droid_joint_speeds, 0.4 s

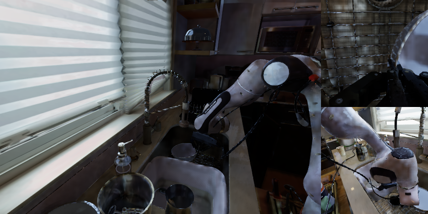R joints -41 22 4 -129 14 159 37, 468 -336 -86, 17 0 -99, 98 6 17, 5. Camera 311 525 529, 42 -84 -34, -89 -45 1

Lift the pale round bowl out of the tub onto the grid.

[-0.03, 0.15, 0.03, 0.05, 0.05, 0.09, -0.06, 1.00]
